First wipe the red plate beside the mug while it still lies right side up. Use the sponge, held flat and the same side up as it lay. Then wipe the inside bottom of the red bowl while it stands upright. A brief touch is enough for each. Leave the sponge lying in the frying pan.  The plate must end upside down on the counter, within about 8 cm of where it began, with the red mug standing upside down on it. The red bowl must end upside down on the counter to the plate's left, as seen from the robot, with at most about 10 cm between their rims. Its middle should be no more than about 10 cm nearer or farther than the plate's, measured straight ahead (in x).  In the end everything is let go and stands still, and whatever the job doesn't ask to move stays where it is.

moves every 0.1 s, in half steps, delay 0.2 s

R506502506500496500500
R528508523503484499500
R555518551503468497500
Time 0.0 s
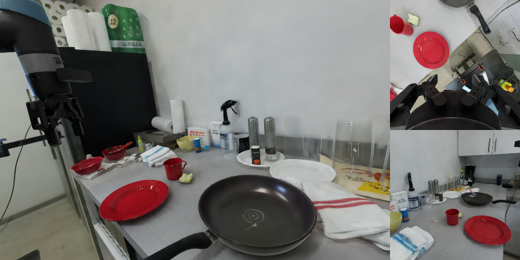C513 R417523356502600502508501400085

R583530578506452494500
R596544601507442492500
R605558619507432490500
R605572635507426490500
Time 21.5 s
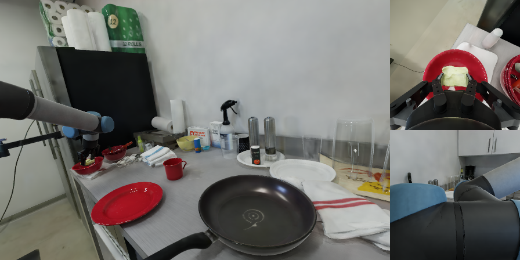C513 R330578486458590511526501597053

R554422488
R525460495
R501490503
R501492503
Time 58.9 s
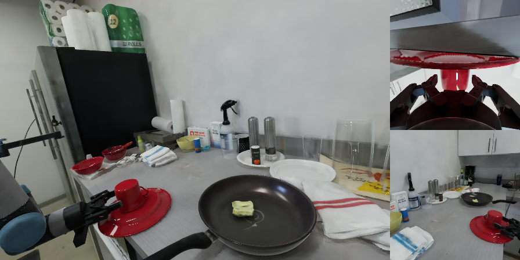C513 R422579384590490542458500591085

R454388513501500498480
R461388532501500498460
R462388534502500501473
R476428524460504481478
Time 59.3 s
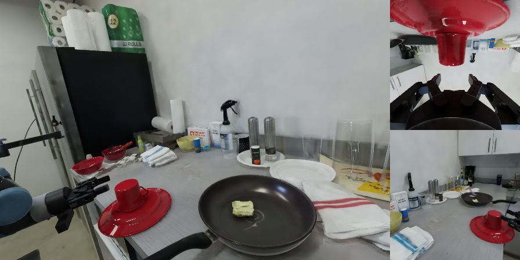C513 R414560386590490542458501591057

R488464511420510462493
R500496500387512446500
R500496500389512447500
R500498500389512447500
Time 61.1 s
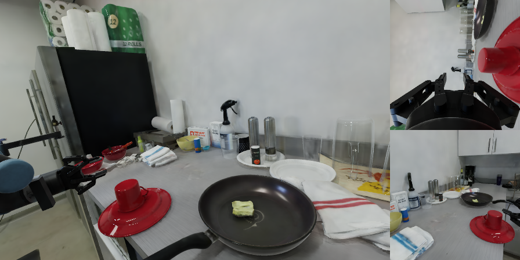C513 R411554391590491544509600501043

R490514591472480504500
R486516605467476506500
R481522614463472505500
R475526622458470506500
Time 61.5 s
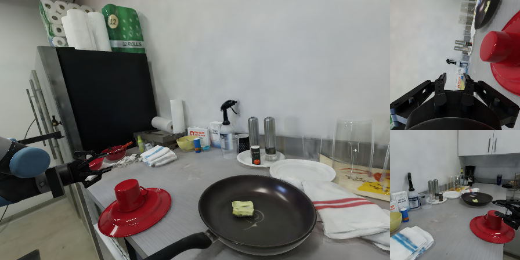C513 R410556408583503556507598484043

R465532625458466508500
R456536627455464509500
R447540622455460509500
R438542619453460509500
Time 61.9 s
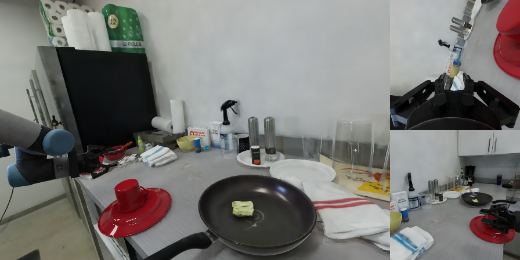C513 R404562431569524569509591460043

R428544610455458511500
R420544603454456513500
R413544590455454515500
R406540580457456516500
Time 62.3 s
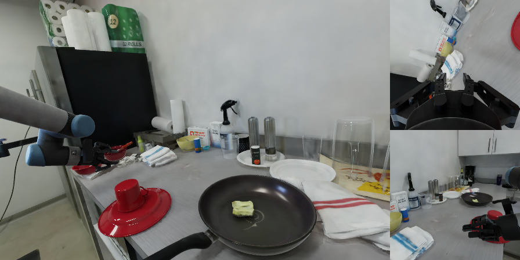C513 R393568448550545574515579441043

R402536566459456519500
R399532554461458519500
R398526544462458520500
R399520534465462518500
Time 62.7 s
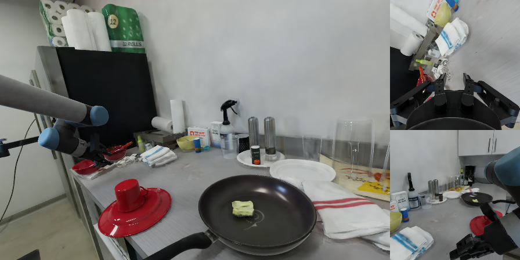C513 R376574461524568569525564428043

R402514524469462520500
R407510515471466520500
R414506509475470519500
R421500505476474518500
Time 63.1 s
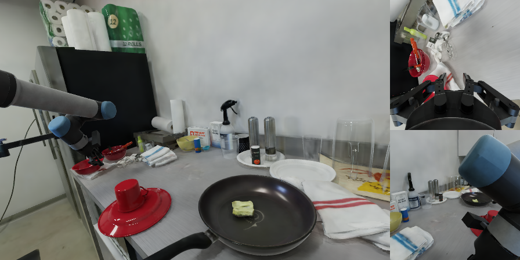C513 R358576466500582557536553423043

R430498501481476515500
R439496500483480514500
R451498497488484513500
R463498497489490509500
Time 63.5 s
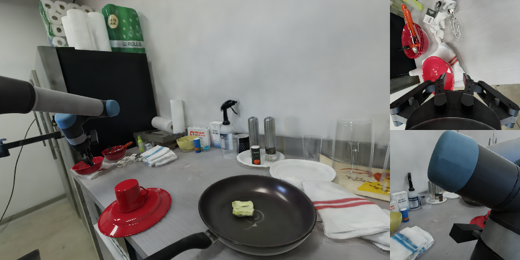C513 R344575467482588544543547423043

R478500497494492506500
R490502499
R498504499
R500504500
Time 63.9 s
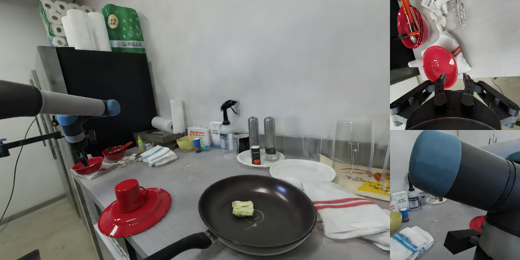C513 R340575467477589540545546423043

R500504500
hold
hold
R499512502
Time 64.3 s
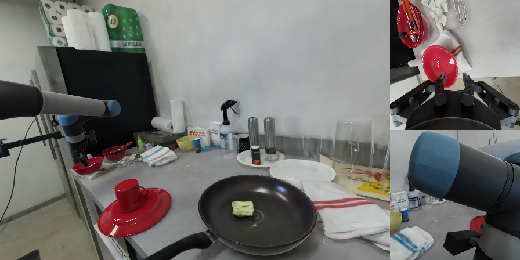C513 R340575467477589539545546423043

R498522506
R498532508
R497532510
R495532509500500500493
R493530510500500500493
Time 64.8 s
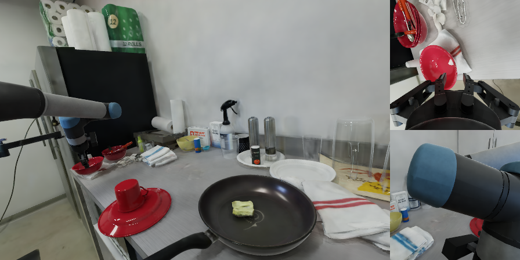C513 R340580468477589539545546423043

R492530512500500500488
R492530512500500500494
R493524510500500500495
R494516506
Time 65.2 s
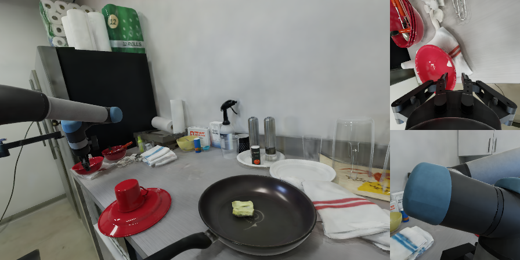C513 R339585470477589539545546423030

R496508505501500498470
R499504504501502498470
R499500502500502500471
R499500502500500500486
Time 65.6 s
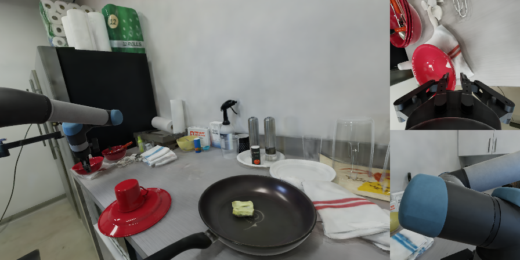C513 R339587471477589539545545423014

R498500499500500500493
R500502500500500500493
R498502499500500500493
hold
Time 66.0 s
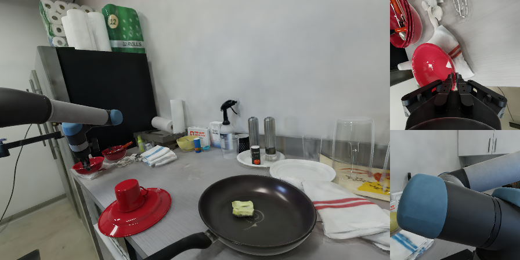C513 R339587471477589539544545423007

R502468494
R505438489
R517410474
R525406462
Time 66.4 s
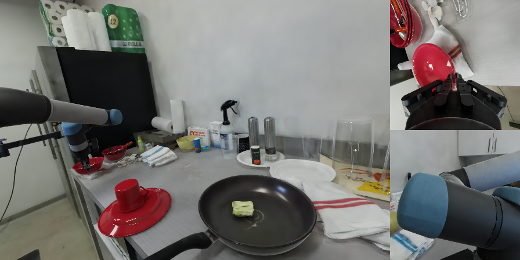C513 R339583470477589539545545423007

R531402449
R532402445
R522434463
R512466483
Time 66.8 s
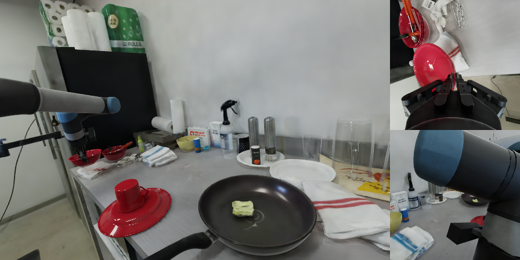C513 R344566461477589539545545423007

R501492498
R500494500
hold
hold
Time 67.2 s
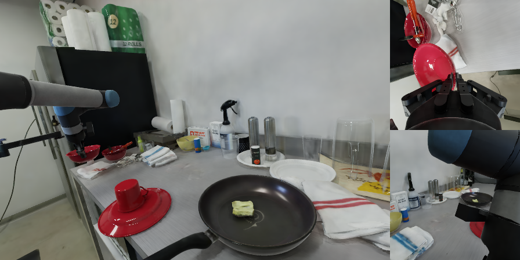C513 R345564460477589539545545423007

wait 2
R502500501
R505504504504496495493
R508508507510490488493
R513512512517482480493
R516514515521476473493
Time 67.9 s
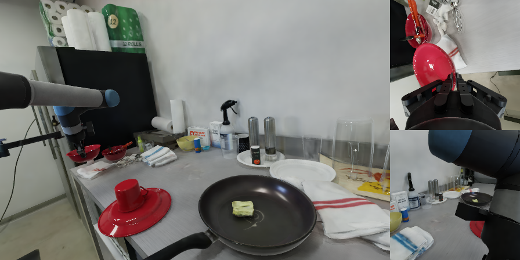C513 R346564460479589541548546425007

R521516521523472467493
R524518522525470460493
R528516525529466455493
R528512525531464449493
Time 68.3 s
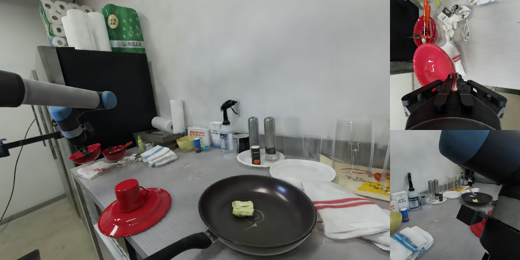C513 R349567464488586550567544440007

R530508526529464446493
R532504527529466440493
R532498525528468437493
R533490523527468433493
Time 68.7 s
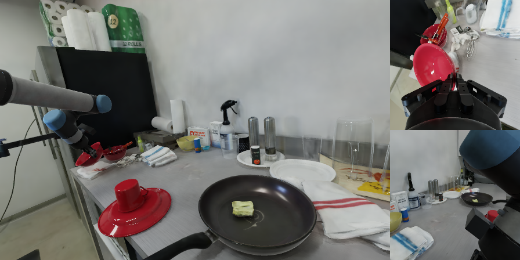C513 R355569469503577564590527465007

R532484518525472432493
R531480514524474430493
R527474506521478431493
R527470502519482433493
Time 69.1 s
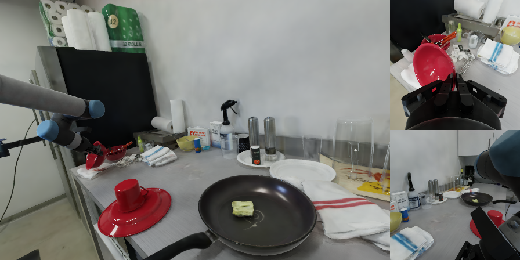C513 R362567472519560578598490484007

R524466497518488434493
R523466494516492436493
R520464489515494440493
R517464484511496445493
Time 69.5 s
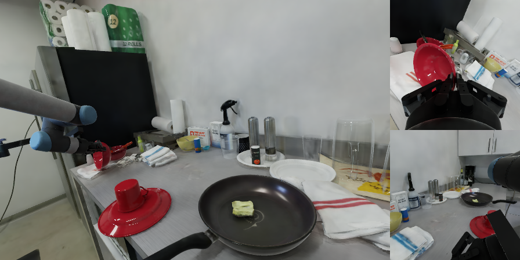C513 R367561472532540586587453489007

R516466482509500452493
R512470481507502458493
R510474482507504464493
R507478483505502470493
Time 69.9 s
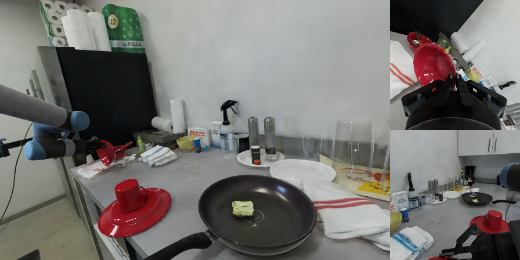C513 R370554469542522588567427486007

R504484487503502478493
R502490492502502488493
R499496496
hold
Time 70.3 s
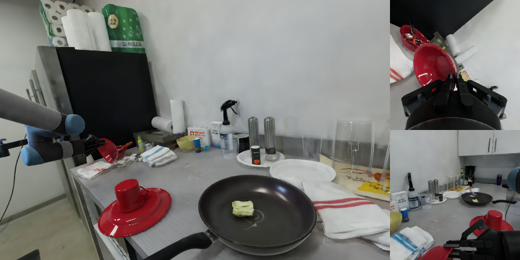C513 R371551467546514588557419484007

hold
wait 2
R500502500501500498493
R503508497500500492493
R504514493500502485493
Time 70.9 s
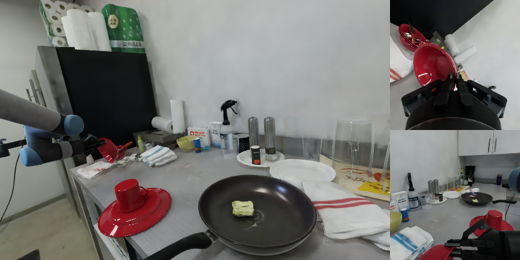C513 R371551467546514588556419483007

R509522486503504478493
R510528480503508471493
R513534473502510465493
R511536464501512463493
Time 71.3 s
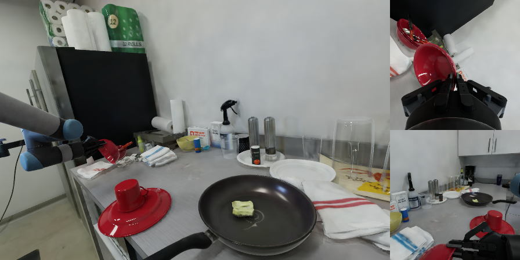C513 R372554464549506587546413480007

R512536454502514461493
R512534443502516461493
R512532435502518461493
R510530428499520462493
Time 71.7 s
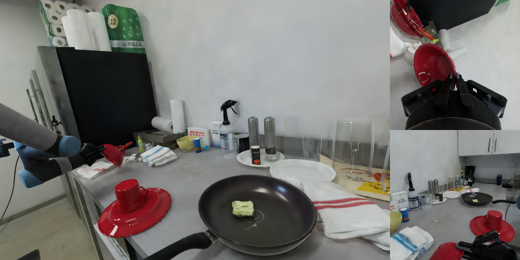C513 R375559455557490581519405475007

R509528423499522464493
R509522419497524468493
R507520418497522470493
R505514422498522474493
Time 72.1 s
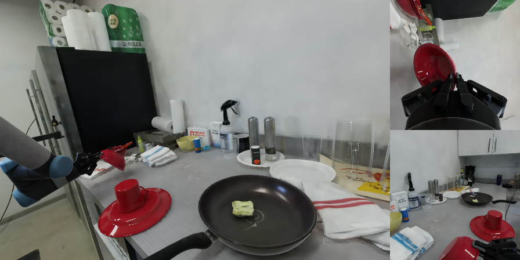C513 R376562443563478574497404474007

R505514430496518478493
R504510439497516484493
R504508453497512489493
R503506471498508493493
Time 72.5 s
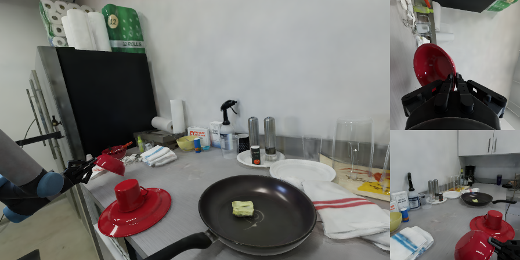C513 R377564430568469566480405476007

R502506488
R499506497
R500506500
R500504500
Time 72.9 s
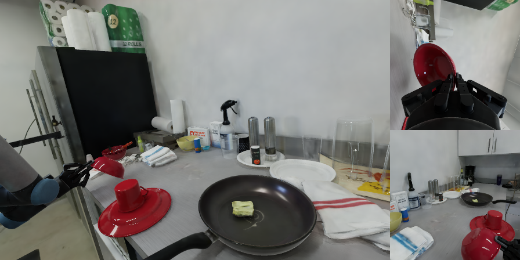C513 R378564426569467564476405478007

R500504500
R500504500
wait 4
R500512500
R500522500
R500530500
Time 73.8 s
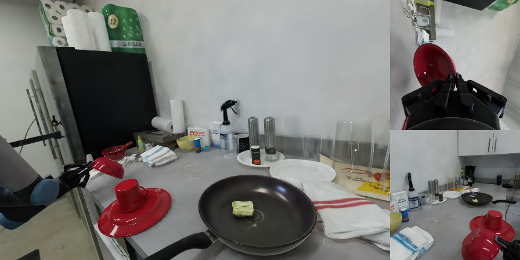C513 R378565426569468564476405478007

R500528500
R500524500
R500518500
R494514494490500512518
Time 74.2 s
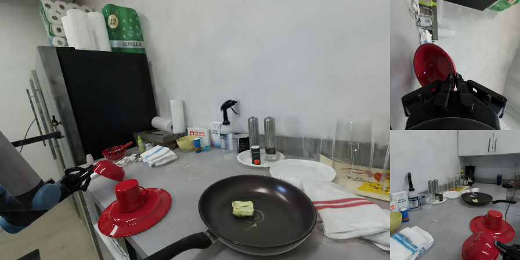C513 R378570426569468564476405478007

R487510488478500523518
R482514484477500526530
R484514485483500520521
R485522487490500513523
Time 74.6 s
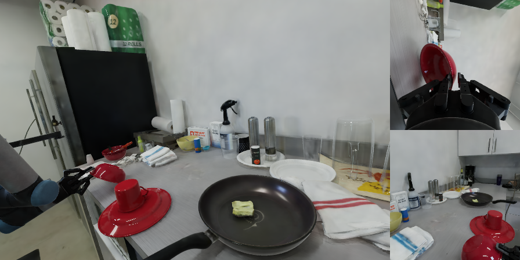C513 R376573424572483567487401489029

R487520490490500512515
R488522492490500512519
R490522493491500510510
R492524493493500508517
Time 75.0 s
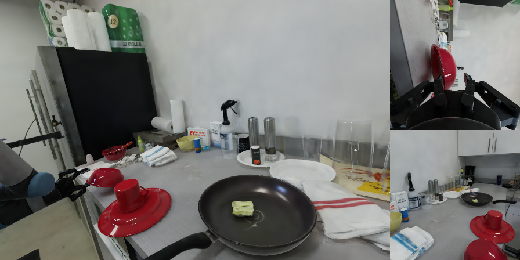C513 R373577422573492568494400495048

R493524496496500507509
R493526496496500505518
R495526496497500503510
R495528496499500502516
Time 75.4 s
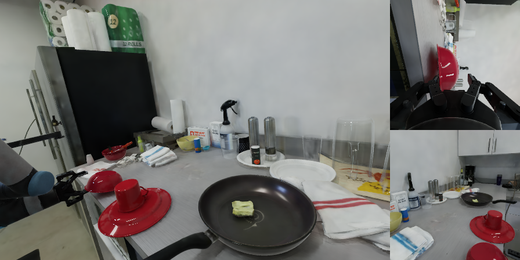C513 R372582421573499568499400499066

R496530499499500502507
R496532499499500502510
R498530499
R500526500
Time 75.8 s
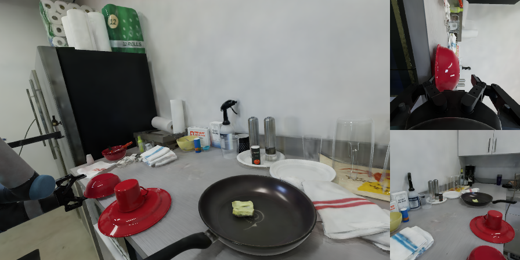C513 R372588421573500568500400500083

R500524500
R492514491
R482506484
R476500478
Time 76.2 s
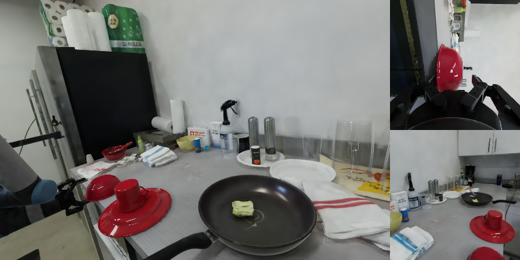C513 R371591421573500568500400500085

R476500478
R477498478
R477496478
R477496478
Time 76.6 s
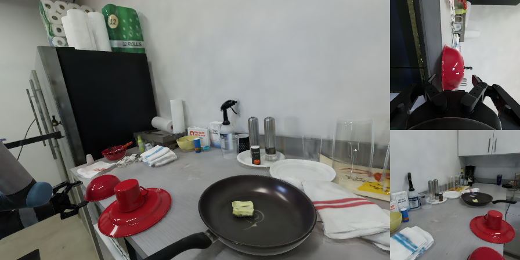C513 R367592417573500568500400501085

R477496478
R482476484
R487456490
R501452503
